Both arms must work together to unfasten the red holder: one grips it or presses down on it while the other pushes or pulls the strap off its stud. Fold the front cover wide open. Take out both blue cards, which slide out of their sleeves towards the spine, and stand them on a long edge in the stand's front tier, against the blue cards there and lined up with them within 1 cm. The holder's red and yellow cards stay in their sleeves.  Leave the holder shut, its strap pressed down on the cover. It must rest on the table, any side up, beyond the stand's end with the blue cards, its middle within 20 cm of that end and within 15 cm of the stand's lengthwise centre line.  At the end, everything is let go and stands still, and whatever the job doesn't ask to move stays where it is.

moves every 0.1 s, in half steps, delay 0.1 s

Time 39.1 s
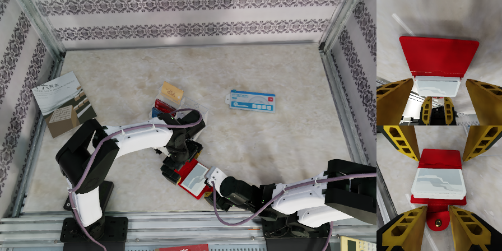C561 R509732322441569542559500581037 L490728337518598487559500581090

L502506498
hold
hold
hold
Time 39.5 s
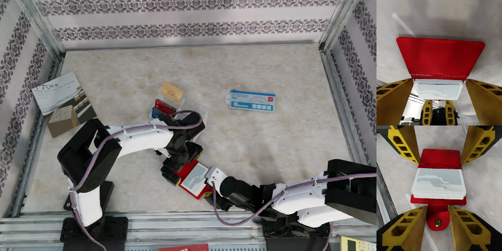C561 R509732322441569542559500581037 L490730336518597487560500580090

hold
L498504498500502502500
L496506497500506502500
L496504497
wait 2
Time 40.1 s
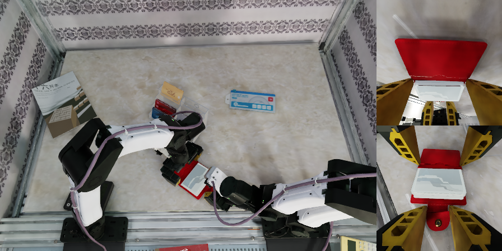C561 R509732322441569542559500581037 L490731336517597486562500579090

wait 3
L503500494
L507500493
L510500489
L514500488
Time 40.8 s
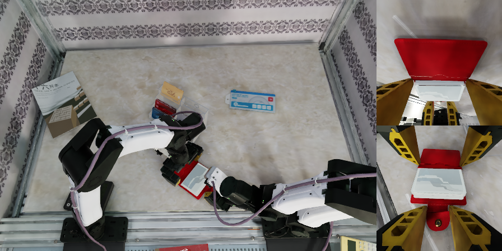C561 R509732322441569542559500581037 L490731336517597486563500578090

L514498488
L516498490
L513498494
L510498497
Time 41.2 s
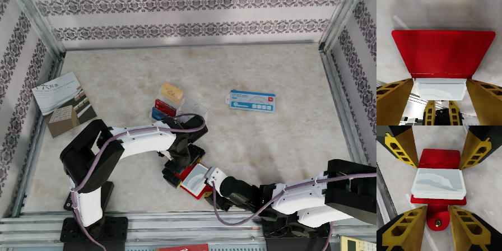C561 R509732322441569542559500581037 L491731334517598485564501577090

L508498499
L508498499
L508498499
L508498499
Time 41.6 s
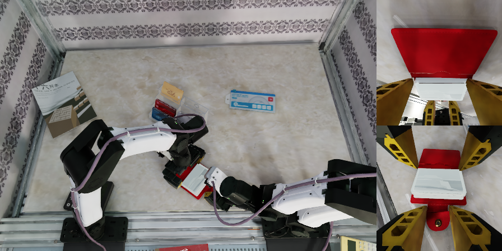C561 R509732322441569542559500581037 L491731334517598485563501578090

L508496499
L508496501
L506496501
L506496503
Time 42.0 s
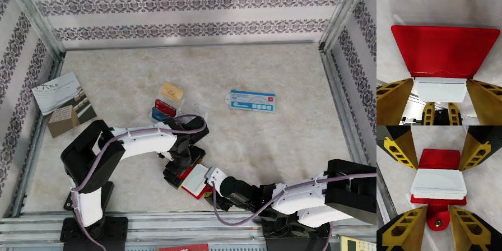C561 R509732322441569542559500581037 L492731334516598486562501579090

L506494503
L506494503
L504496503
L504496501
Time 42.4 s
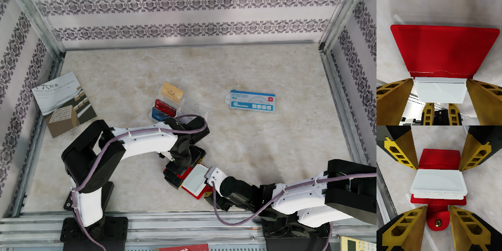C561 R509732322441569542559500581037 L492731334516598486562501579090

L504496501
hold
hold
hold
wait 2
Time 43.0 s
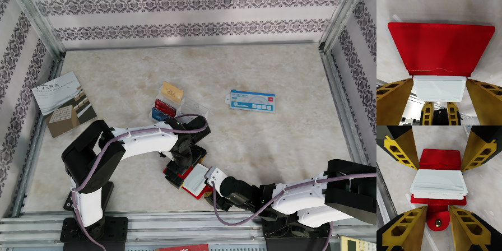C561 R509732322441569542559500581037 L493730334516598486562501578090

hold
L498502500498500500495
L498502500498500500495
L498502500498500500494
L496502499498500500494
L496502499498500500494
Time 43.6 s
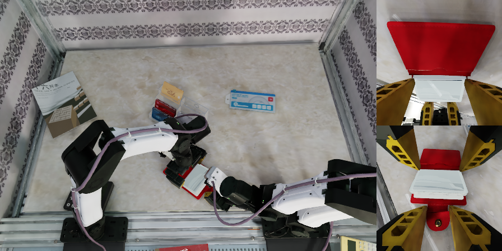C561 R509732322441569542559500581037 L493730334517598486562500578084

L496502499
L496502499
L496502497
L496502497
L496502497
L496502497
L496502497
L496502497
L496502497
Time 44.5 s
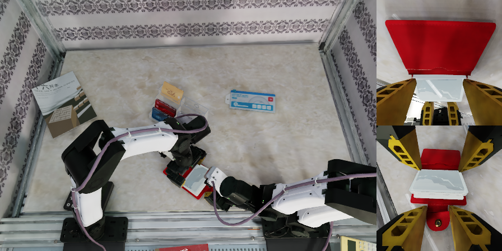C561 R509732322441569542559500581037 L493730334517597486563500578080

L496502497
L496502497
L498502498
L496502497
L496502497
L496502497
L498502498
hold
L496502497500500502511
L496502497500500502511
L500502500502500500507
L501502506
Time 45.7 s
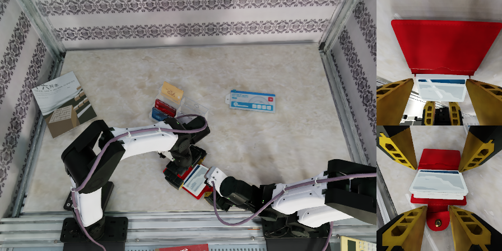C561 R509732322441569542559500581037 L493730333516597484563502578089

L501502506
L501502508
L501502506
L501502506
L501504506
L501506506
L501506506
L501504506
L501504506
L501506506
L501506506
L501506506
L501504508
L501504508
L501504506
L501504506
L501504506
L501504506
L501504506
L503504505
L505504505
L505504505
L505504505
L505504505
L505504505
L505504505
L505504505
L505504505
L505504505
L505504505
L503504505
L503504505
L503504505
L503504505
L503504505
L503504505
L503504505504498501495
L503504505504498501495
L503504505504498501494
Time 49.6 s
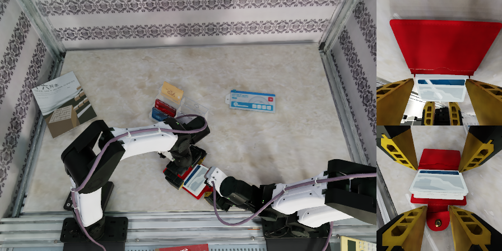C561 R509732322441569542559500581037 L493730333517597485563501578087

L502504502502500500494
L500504500502500502494
hold
hold
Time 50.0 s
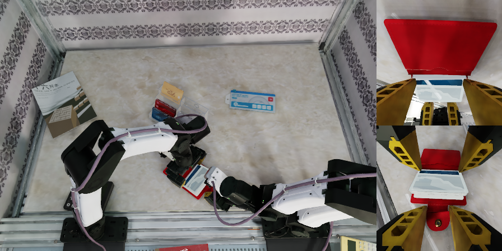C561 R509732322441569542559500581037 L493730334518597486562500578079

hold
L498502498
hold
L499502496
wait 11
L498500498498500502512
L498498498498500502512
L496498501498500500507
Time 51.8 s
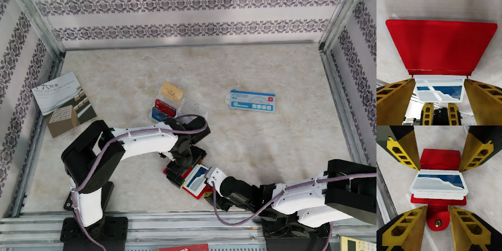C561 R509732322441569542559500581037 L493731333517598486562501578086

L495498509
L492498511
L488498514
L483498518
L484498516
L486498514
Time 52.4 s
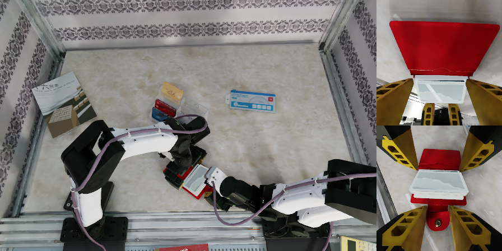C561 R509732322441569542559500581037 L492731333516598485562501578090

L490496513
L492494513
L492494513
L492494513
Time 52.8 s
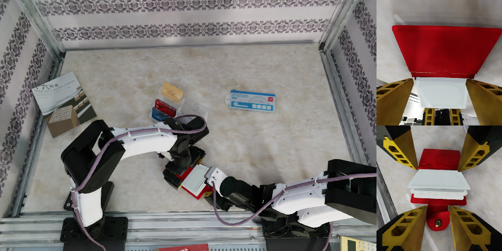C561 R509732322441569542559500581037 L492731333516598485563502578090

L494494511
L499494508
L501492504
L504494503
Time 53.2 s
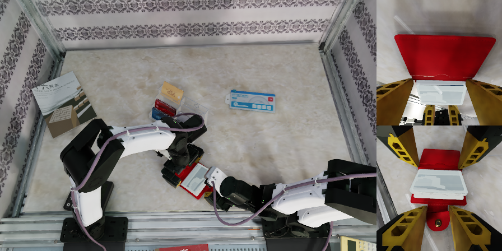C561 R509732322441569542559500581037 L490731335516598485563501578090

L504494501
L504494501
L504494501
L504494501
L504494501
L504494501
L504494503
L502494502
L506496499502498500500
L510498497502496500500
L513498496
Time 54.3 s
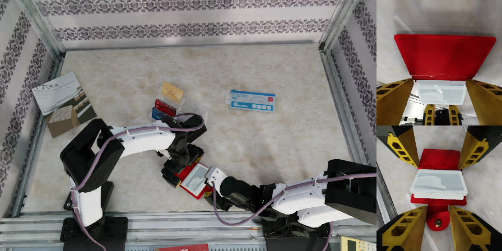C561 R509732322441569542559500581037 L490731335516597485563501578090

L515500496502494500500
L514500498
L512500498
L512500500
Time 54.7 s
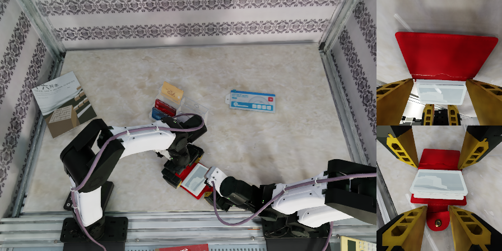C561 R509732322441569542559500581037 L491731334516597485561502579090

L512500500
L512500500
L512500500
L510500501
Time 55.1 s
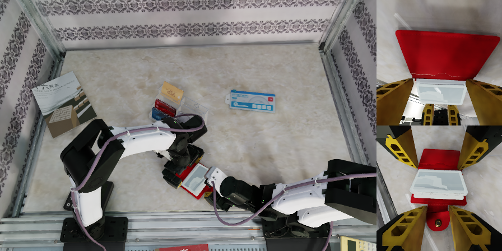C561 R509732322441569542559500581037 L491731334516597485561502580090

L507500505
L507500505
L505500505
L503502505
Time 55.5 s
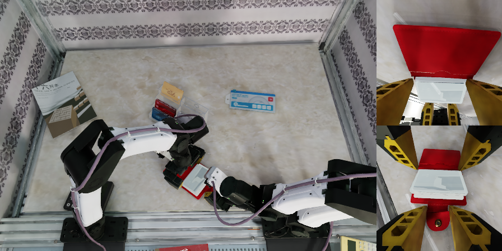C561 R509732322441569542559500581037 L492731334517597485561502580090

L499502504
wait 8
L493504505
L491504507
L491506505
L491508505
L496508501
L496508499
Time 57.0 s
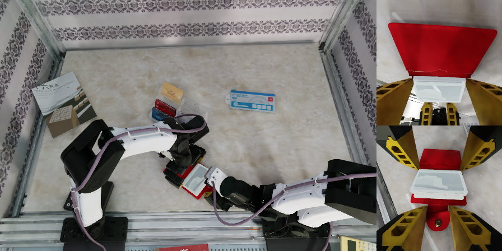C561 R509732322441569542559500581037 L493731334518597486560500580090

L499508496
L501508494
L499506494
L498506498
L496506497
L496506497
L498506498
L498506498
L498504498
hold
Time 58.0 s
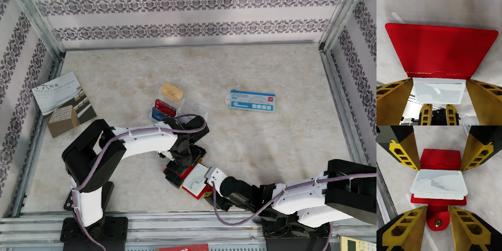C561 R509732322441569542559500581037 L493731334518597486560501580090

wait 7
L499502496500504500500
L501502494498506500500
L501502494
L501500494
L501500494
L501500494
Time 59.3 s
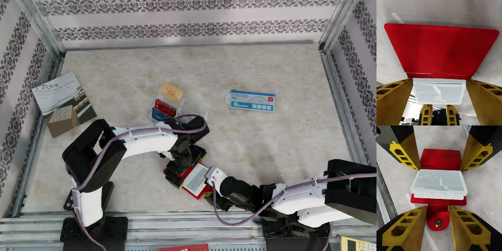C561 R509732322441569542559500581037 L493732334517597486561500579090

L501500496
L501500494
L501500494
L499500496
L499500496
hold
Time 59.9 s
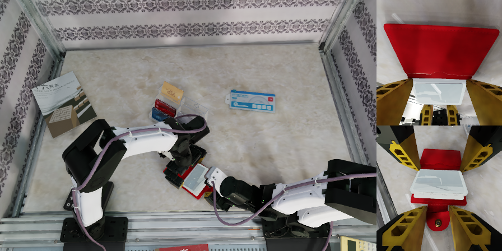C561 R509732322441569542559500581037 L493732334517597486562500579090

hold
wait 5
L498500498500500500495
L498500498500500500495
L498500498500500500494
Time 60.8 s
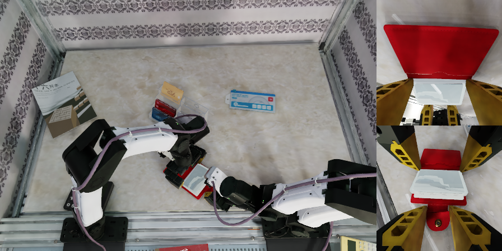C561 R509732322441569542559500581037 L493732334517598486562500578087

L500500498500500500494
L500500498500500500494
L500500498500500500494
L500500498500500500495
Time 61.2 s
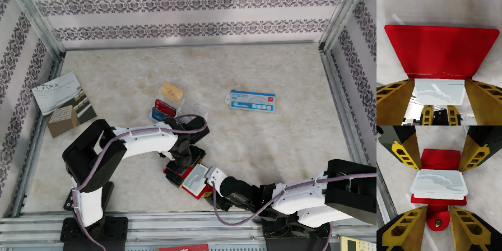C561 R509732322441569542559500581037 L492732334517598486562500578084

L500500498500500500507
hold
hold
hold
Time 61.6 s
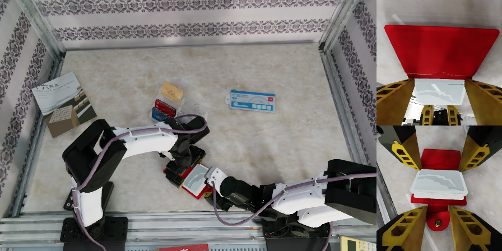C561 R509732322441569542559500581037 L492732334517598486562500578084

hold
L496498501
L491496505
L487496508
L482494512
L480492515
L475490517
L478490513
L480490511
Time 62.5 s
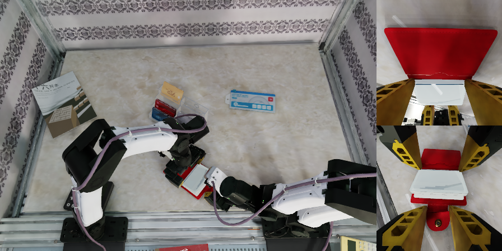C561 R509732322441569542559500581037 L492732335517597486564500577084

L480492511
L482492510
L482492510
L482490510
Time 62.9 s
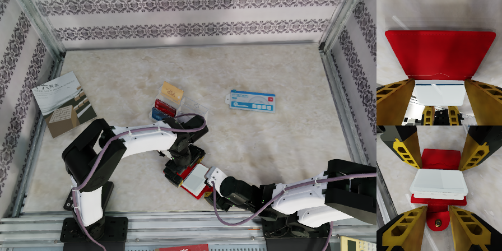C561 R509732322441569542559500581037 L492732335517597486564500577084

L485490508
L489490505
L496492501
L498494500
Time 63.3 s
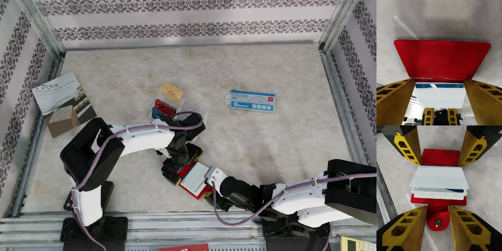C561 R509732322441569542559500581037 L490731336517597485563501578084

L500496498
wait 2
L491496507
L482494514
L475492519
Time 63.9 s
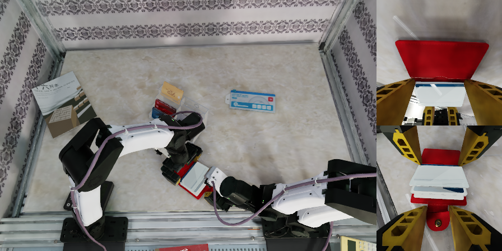C561 R509732322441569542559500581037 L490731336517597486563501578084

L471490522
L466490528
R502504498 L461490531
R506506497 L468492528
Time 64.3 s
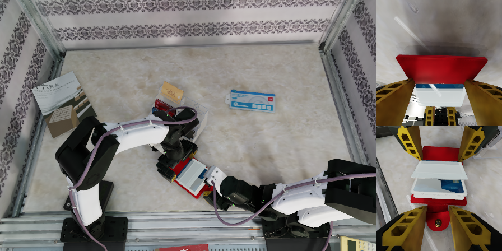C561 R508731322440567543559501581037 L485730339518597484563501578084

R508510497499500494490 L470494528504500503500
R510512497499500492490 L470494530505502505500
R510510497499500494490 L467496532505500505500
R510510497499500494490 L469496532507500505500
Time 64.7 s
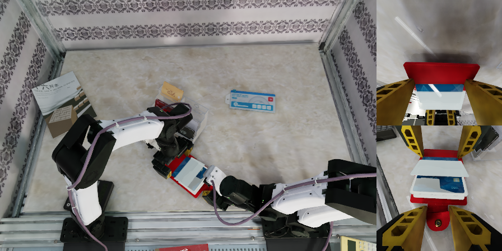C561 R507730322439566543559502581037 L483729341518597483563502578084

R510510497499500494490 L472494530509500509500
R508506499 L476490527512502512500
R504504501 L476488527514502514500
L474486529514500516500
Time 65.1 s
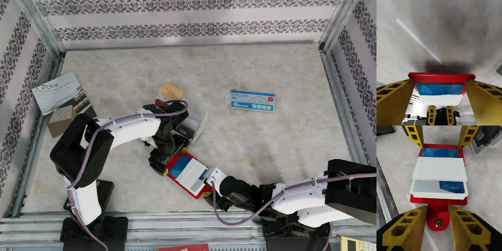C561 R508732321441569542558501581037 L480729343517597484563501578084

L474486531516500518500
R499496504 L478488527512500516500
R499496504 L488490529511498510500
R499498504 L504488533512498502500
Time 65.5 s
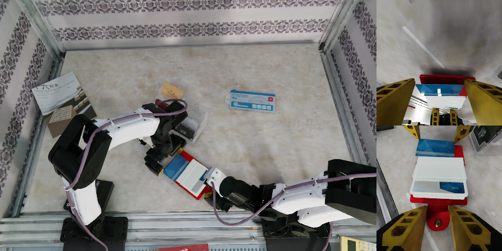C561 R509733321441570541558500582037 L475728343509599485564506577084

R499496504 L509490534512498498500
R499496504 L513490534513498496500
R499498504 L513490534513498496500
R498496502 L514492532513498496500
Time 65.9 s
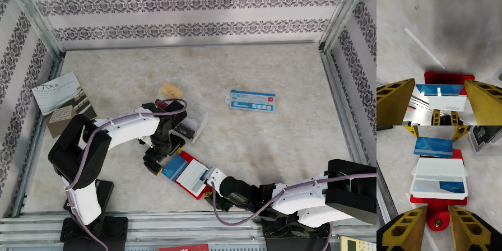C561 R509733321442570542558500581037 L474727344508599486564506577084

R498496502 L511496524510498497500
R498496502 L508500515506500497500
R496496499 L509500511
R496498499 L507500507
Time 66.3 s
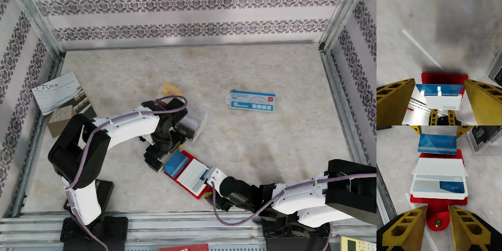C561 R509733322442570542558499581037 L475727346508599490563503577084

R496498499 L505500505
R496496499
R496496499
R496498499
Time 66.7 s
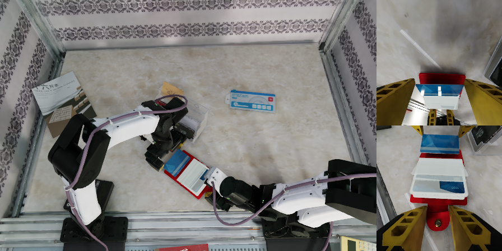C561 R509733322442570542559499581037 L476727347509599491564501577084

R496498499
R496498499 L500494500506504501500
R496498499 L500488500514510502500
R496498499 L498476502526518504500
R496498499 L492468501535526507500
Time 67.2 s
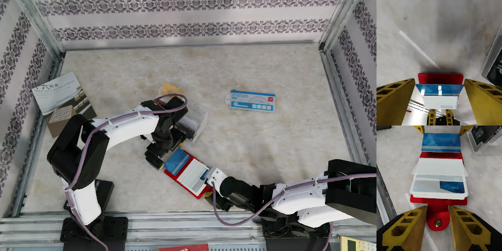C561 R509733322442570543559499581037 L476726348509599493564499577084

R496498499 L486470496539534509500
R496498499 L482476496542536514500
R496498499500500502524 L479480503542536514500
R496498499500500502524 L479480507544538514500
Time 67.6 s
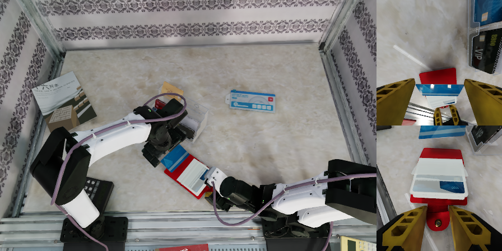C561 R509733322442570543559499581041 L475718349508599514574485565084

R496496499500500502516 L478478513546538515500
R494496499 L477478517549538513500
R494482501 L477480519549538513500
R492468503 L479480523551538513500
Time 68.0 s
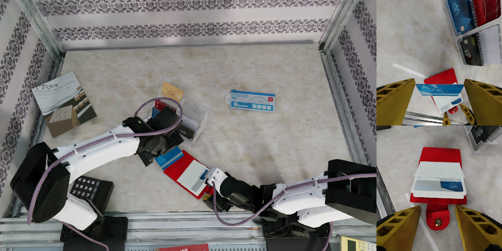C561 R509733322442570543559500581060 L472714350508595531584477550084

R489456507496504501500 L480480528551538513500
R484448510492510503500 L484480530551540511500
R482452514481524503500 L483480532553540511500
R488462514469538504500 L483480536553538511500
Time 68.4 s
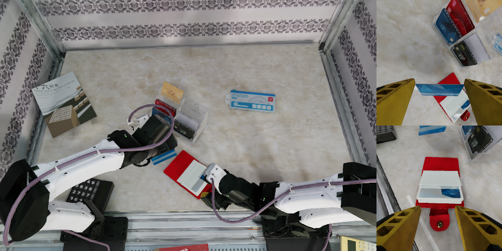C561 R507727323441568543561503579060 L467710352512585551592472525084

R489470519463548503500 L484480540555538510500
R489474521459554504500 L483478546555538510500
R490484525457556502500 L485478548555538508500
R492490525455558502500 L491476549558540506500
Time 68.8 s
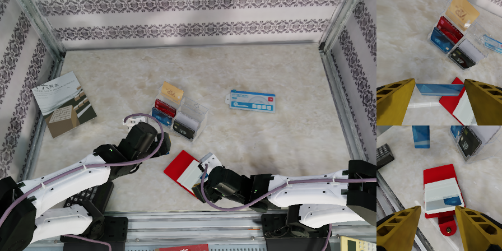C561 R502720325446572543575518563060 L462710356518573566596474503084

R490492527455558502500 L502476547556542504500
R486492526457558504500 L510474544556546502500
R485496524455558504500 L516470545558548502500
R485500522455556506500 L518468545561550500500
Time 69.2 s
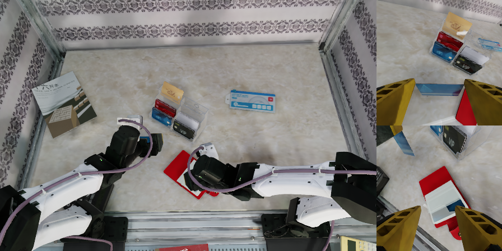C561 R498718330454578543587530539060 L457711361524561575597479486084

R483502520453556506500 L524474544561552500500
R482506516453554508500 L529474540563554501500
R480508513451554507500 L533468537564554501500
R480512511451554507500 L537458536569554499500
